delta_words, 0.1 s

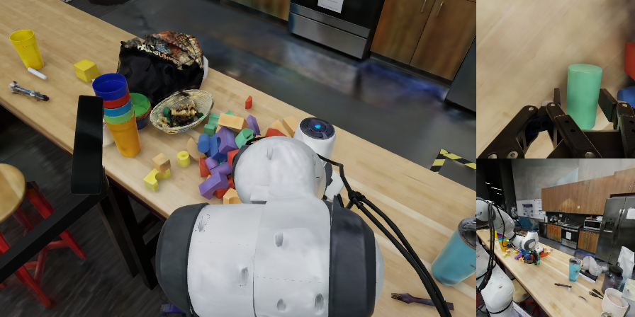R 155 839 588, -1 99 12, -11 -12 99, 50. Camera 863, 0 73 68, 100 0 0

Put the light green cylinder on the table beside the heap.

R down 9 away 2 tipaway 0 close 41
